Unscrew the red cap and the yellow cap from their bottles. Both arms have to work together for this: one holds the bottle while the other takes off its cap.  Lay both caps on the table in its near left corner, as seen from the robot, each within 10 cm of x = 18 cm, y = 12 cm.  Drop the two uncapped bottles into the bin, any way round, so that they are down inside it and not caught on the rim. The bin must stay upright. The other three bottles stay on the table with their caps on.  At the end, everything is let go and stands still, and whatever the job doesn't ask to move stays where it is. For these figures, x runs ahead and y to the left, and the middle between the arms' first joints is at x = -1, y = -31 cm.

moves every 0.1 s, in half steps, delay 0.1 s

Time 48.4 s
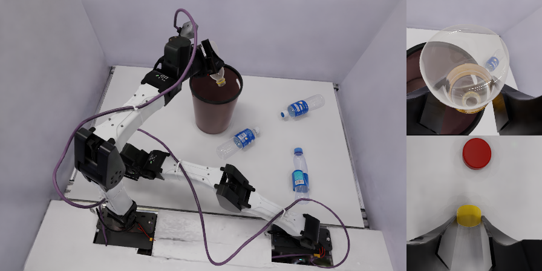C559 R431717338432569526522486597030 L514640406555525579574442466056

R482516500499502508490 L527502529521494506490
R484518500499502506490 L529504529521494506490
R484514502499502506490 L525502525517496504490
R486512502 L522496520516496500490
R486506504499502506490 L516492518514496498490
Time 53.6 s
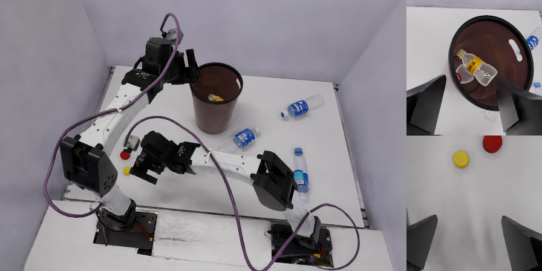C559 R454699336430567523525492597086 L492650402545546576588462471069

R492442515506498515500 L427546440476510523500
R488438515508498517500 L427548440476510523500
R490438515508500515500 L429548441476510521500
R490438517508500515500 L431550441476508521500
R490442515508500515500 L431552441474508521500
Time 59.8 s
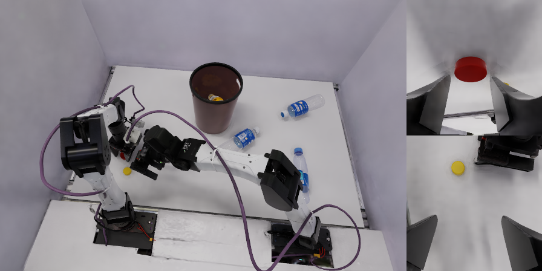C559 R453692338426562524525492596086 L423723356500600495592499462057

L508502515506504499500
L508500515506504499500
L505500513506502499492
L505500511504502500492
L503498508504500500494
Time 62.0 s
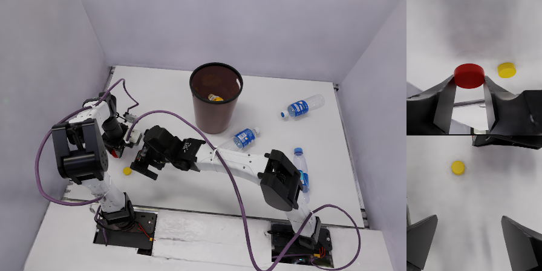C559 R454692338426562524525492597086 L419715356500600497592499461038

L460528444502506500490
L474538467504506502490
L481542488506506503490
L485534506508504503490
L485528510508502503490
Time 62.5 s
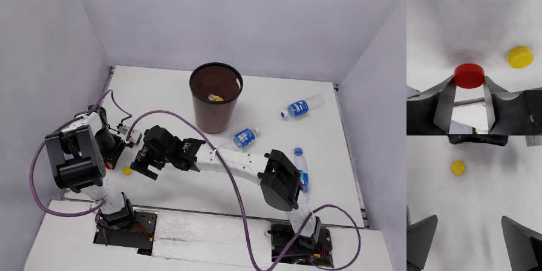C559 R454692338426562524525492597086 L413719345501600495591497460038

L487520505
L488514501
L490510497500498500527
L491508495498498500527
L493508495498498500526
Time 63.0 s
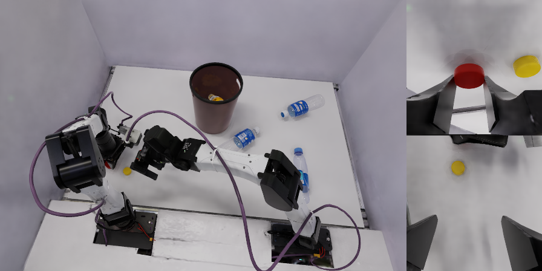C559 R454692338426562524525492597086 L412721347499600499591500458039

L493508493
L493508493
L495506494
L498504496
L500490500
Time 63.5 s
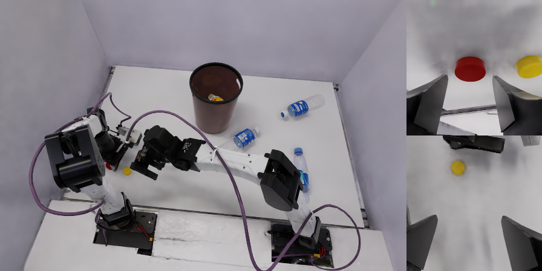C559 R454692338426562524525492597086 L411722346500600499591500459064

L500476500
L500450500
L498424502
L497398506502500502521
L497384508504500502521
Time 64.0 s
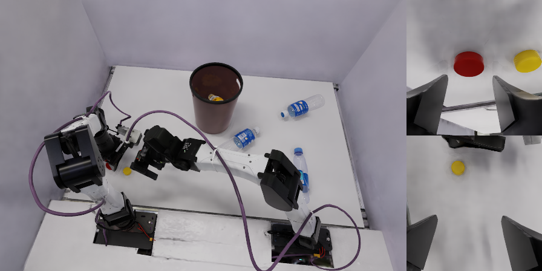C559 R454692338426562524525492597086 L411721345500600497591498459064

L500388498502500500515
L505396489
L506416485
L506428485
L507450487
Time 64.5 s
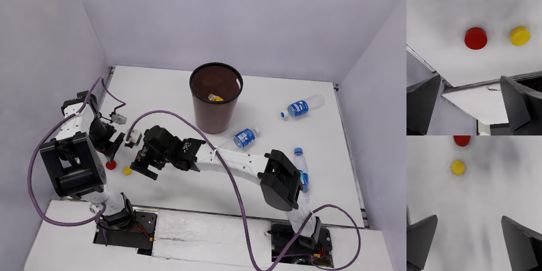C559 R454692338426562524525492597086 L410703348499600500591501459085

L505462489
L503470494
L502472498
L500472502
L500472502
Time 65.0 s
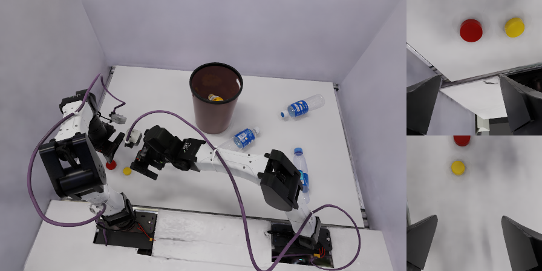C559 R454692338426562524525492597086 L411701346500600497591498459085

L500476504
L502484502
L502494500
hold
hold
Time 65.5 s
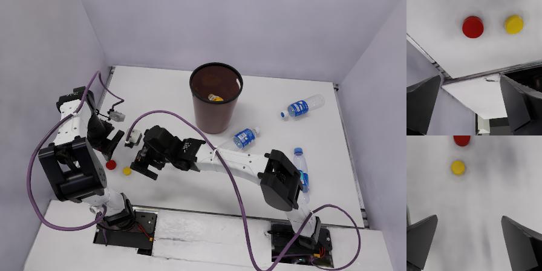C559 R454692338426562524525492597086 L410697347499600499591500459085

hold
hold
hold
hold
hold
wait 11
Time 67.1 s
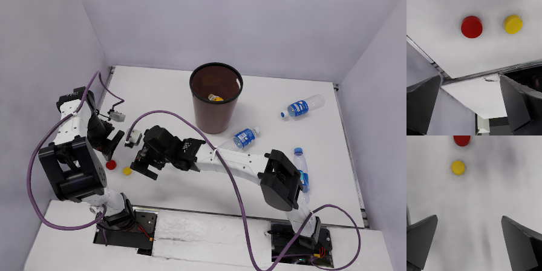C559 R454692338426562524525492597086 L411697347500600499591500459085

hold
hold
hold
hold
hold
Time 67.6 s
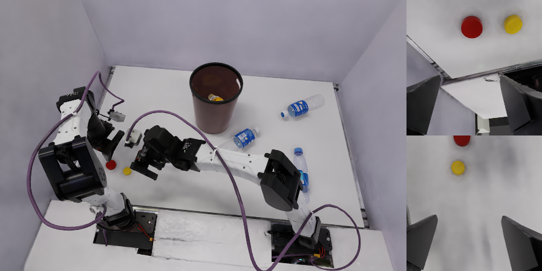C559 R454692338426562524525492597086 L411697347500600499591500459085

done
